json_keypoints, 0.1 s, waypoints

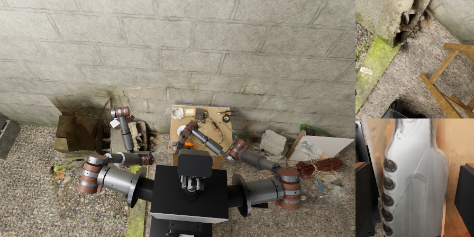R 350 68 22, 2 17 -99, 99 -13 0, 49. L 463 443 140, 29 -1 -96, 62 -76 19, 72. Camera -196 47 1411, 50 3 -87, 7 -100 1
{"right": {"points": [347.0, 47.4, 140.6, 315.7, 72.1, 22.3, 384.0, 62.9, 22.4]}, "left": {"points": [427.8, 443.7, 255.1, 490.9, 407.8, 149.1, 434.1, 477.9, 131.4]}}

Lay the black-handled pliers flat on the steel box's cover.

{"right": {"points": [347.9, 47.1, 164.0, 316.2, 71.8, 45.8, 384.5, 62.3, 45.7]}, "left": {"points": [427.4, 441.6, 254.1, 490.5, 405.6, 148.1, 433.8, 475.8, 130.4]}}
